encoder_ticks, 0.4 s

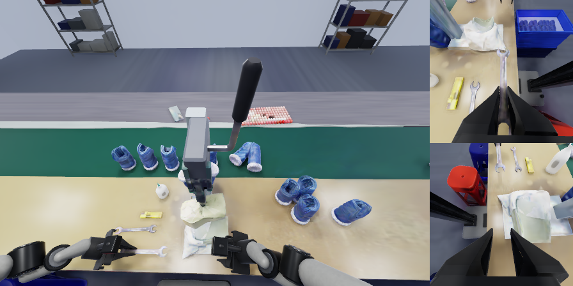R joints -70 70 -112 -103 28 -18 -26, 252 -168 102, 4 67 -74, 100 -5 1, 33. L joints -39 80 -81 -116 17 -12 -29, 253 128 85, 3 -74 -67, -100 -4 0, 14. Camera 172 -161 739, 65 3 -76, 2 -100 -2
1252,2849,772,880,2369,1838,1757,33,1607,2953,1121,727,2245,1917,1714,14

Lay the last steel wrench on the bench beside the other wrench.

1241,2880,769,902,2363,1801,1718,35,1646,2974,1165,831,2273,1782,1659,0
